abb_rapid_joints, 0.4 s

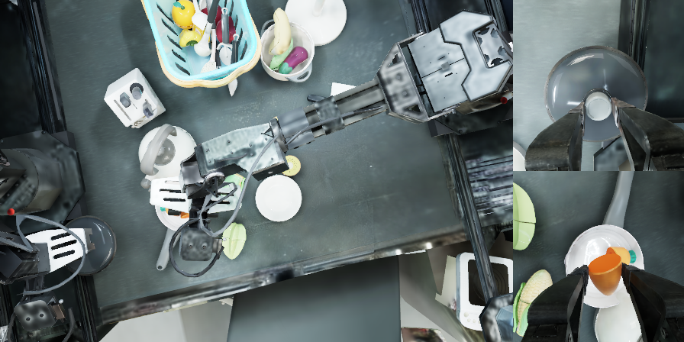R joints 7 43 -31 18 54 -77, -130 152 86, -31 38 -87, 28 91 29, 31. L joints -53 -34 60 -7 54 37, -152 371 94, -17 -2 -99, -6 100 -1, 25. Camera -118 20 727, 5 -2 -100, -22 -97 0
T_ROB_R: MoveAbsJ [7.1,42.8,-31.4,18.4,54.2,-76.6], vmax, fine, tool0;
T_ROB_R: g_MoveTo 30.9;
T_ROB_L: MoveAbsJ [-52.5,-33.6,60.0,-6.7,54.0,37.2], vmax, fine, tool0;
T_ROB_L: g_MoveTo 25.5;

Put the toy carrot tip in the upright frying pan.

T_ROB_R: MoveAbsJ [4.6,53.8,-46.7,26.6,66.1,-104.6], vmax, fine, tool0;
T_ROB_R: g_MoveTo 19.0;
T_ROB_L: g_MoveTo 12.8;
